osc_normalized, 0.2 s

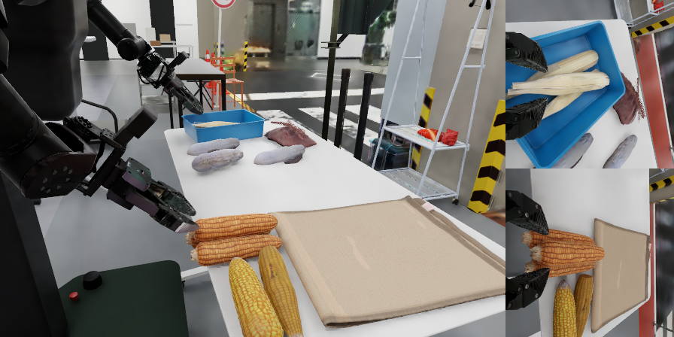R 241 -310 77, 75 -3 -66, -3 -100 1, 53. L 368 462 98, 68 -21 -70, -31 -95 -3, 41. Camera 189 -874 426, 26 88 -40, 96 -28 0

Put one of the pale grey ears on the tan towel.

[-0.025, 0.226, 0.087, 0.001, 0.020, 0.087, -0.15, -0.014, -0.109, 0.153, 0.123, -0.137, -0.177, 0.12]
